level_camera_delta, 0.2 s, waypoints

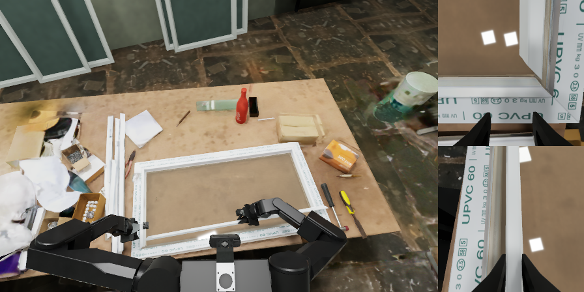R 100 1248 403, -64 76 -11, -17 0 99, 14. L -404 1244 338, 22 98 5, 16 2 -99, 38. Camera 1361, 0 82 57, 100 0 0

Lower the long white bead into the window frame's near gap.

R500500500500500500486 L548501487499500496502
